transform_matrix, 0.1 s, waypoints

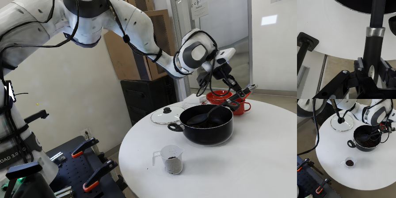R 779 -239 193, 31 -41 -86, 76 65 -4, 28. Camera 133 -522 474, 51 80 -32, 77 -59 -24
matrix: -0.575 0.759 0.305 0.779 0.643 0.650 -0.406 -0.239 -0.507 -0.037 -0.861 0.193; gripper: 0.028

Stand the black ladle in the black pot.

matrix: -0.569 0.757 0.321 0.782 0.656 0.653 -0.377 -0.229 -0.495 -0.003 -0.869 0.171; gripper: 0.000
